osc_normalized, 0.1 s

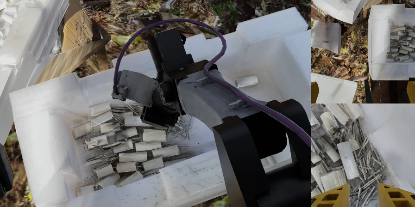R 412 -108 85, 33 21 -92, 81 -56 17, 28. L 279 193 377, 47 -1 -88, 0 -100 2, 93. Camera 67 8 887, 40 -14 -91, -33 -94 0

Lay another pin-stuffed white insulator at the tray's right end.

[0.008, 0.011, -0.006, 0.004, 0.004, -0.003, 0.37, 0.000, 0.000, 0.000, 0.000, 0.000, 0.000, -1.00]
